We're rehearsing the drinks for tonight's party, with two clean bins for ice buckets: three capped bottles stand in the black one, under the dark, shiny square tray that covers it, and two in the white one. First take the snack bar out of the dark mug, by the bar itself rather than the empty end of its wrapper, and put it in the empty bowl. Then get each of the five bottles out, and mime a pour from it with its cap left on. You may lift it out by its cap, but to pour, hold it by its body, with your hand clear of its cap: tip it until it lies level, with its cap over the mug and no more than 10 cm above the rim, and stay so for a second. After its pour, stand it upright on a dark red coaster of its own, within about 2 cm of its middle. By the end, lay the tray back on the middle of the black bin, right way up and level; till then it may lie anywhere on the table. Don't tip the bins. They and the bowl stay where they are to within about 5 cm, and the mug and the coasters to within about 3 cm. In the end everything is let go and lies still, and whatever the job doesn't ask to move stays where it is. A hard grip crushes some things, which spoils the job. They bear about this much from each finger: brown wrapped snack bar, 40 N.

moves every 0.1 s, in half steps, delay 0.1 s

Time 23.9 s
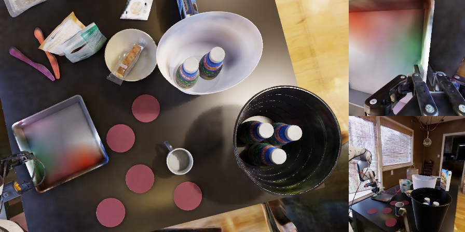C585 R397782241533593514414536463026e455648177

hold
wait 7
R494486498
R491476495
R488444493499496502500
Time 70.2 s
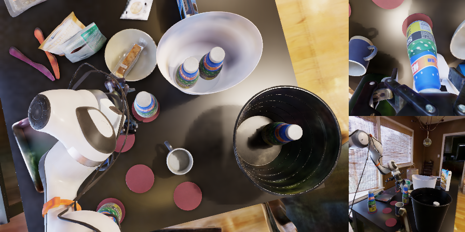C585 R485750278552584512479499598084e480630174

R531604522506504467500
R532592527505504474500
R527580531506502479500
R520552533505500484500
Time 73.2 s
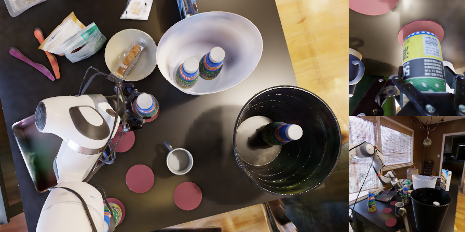C585 R490770281567573514480500598067e471644184

R501498496499500502460
hold
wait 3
R501488498
R501478498
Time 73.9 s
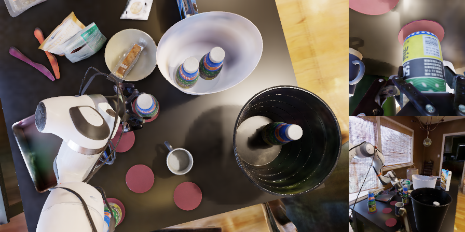C585 R490769281567573514480500598067e471643183

R501452496
R501432493496500502490
R504414472485498506490
R508406453476498512490
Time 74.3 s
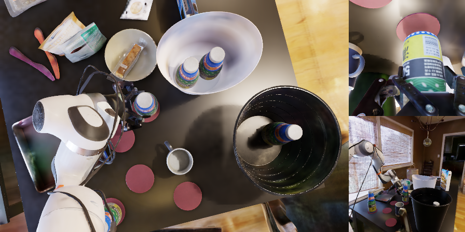C585 R490762282566574515479499598067e473639180

R511418417460498522490
R511432392447498532490
R510446371436496539490
R509454362433494544490
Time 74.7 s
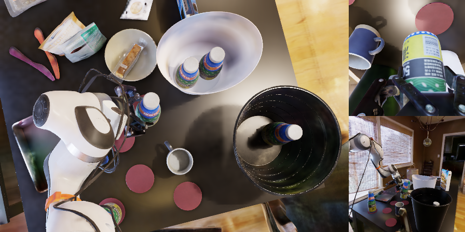C585 R492751270556583499477516596067e480630174

R505460357430492547490
R502464357430492547490
R501472359429492549490
R499478362429492549490
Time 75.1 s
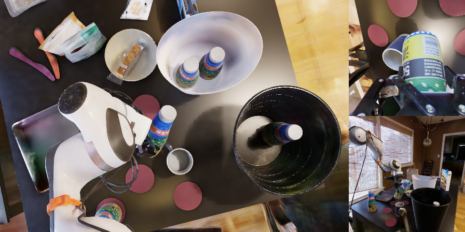C585 R496745250537588470468542585067e488624168

R496490365431492550490
R497498368431492550490
R495504369431492550490
R494508374429494551490
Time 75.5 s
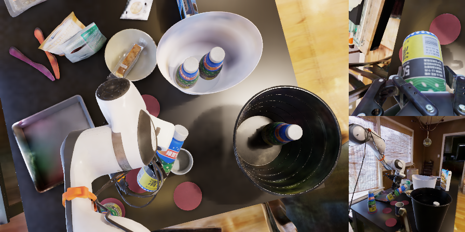C585 R498743229519579442453559566067e492623169

R493510385433496547490
R492512397437496545490
R490508421449496536490
R486506443458498531490
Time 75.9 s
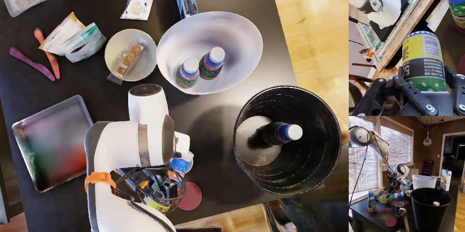C585 R500745211507561421439565545067e495626173

R484500472473500522490
R482496491483502515490
R481492505490502510490
R480490510492504507490
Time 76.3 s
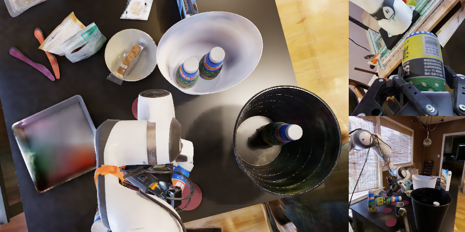C585 R500746206505554416434565538067e496629176

R481490511494504505490
R483492512494504505490
R487496513495504504490
R493500509
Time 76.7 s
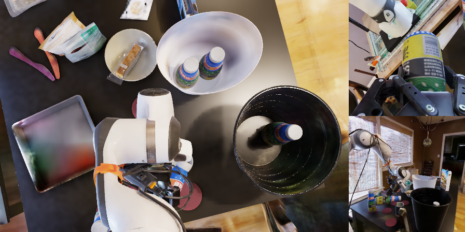C585 R498745207503553415433564538067e496629177

R496504505
hold
hold
hold
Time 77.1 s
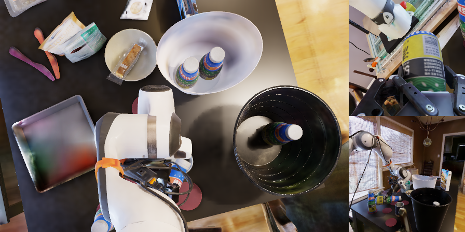C585 R498745208502551414433565537067e496631178

hold
R501496498
R501496498
R501496498
R501496498
R501496498
R501496498
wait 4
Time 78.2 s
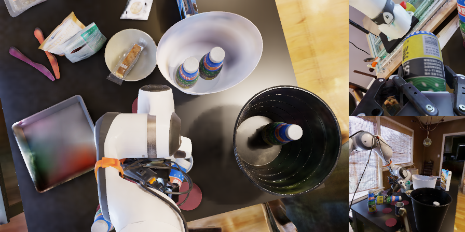C585 R498745208502552414433564537067e496631178

hold
R501502496
R501502496
R499502507505500496490
R498500519511500493490
R494500546525502484490
R492500572538502474490
R488498603554504463490
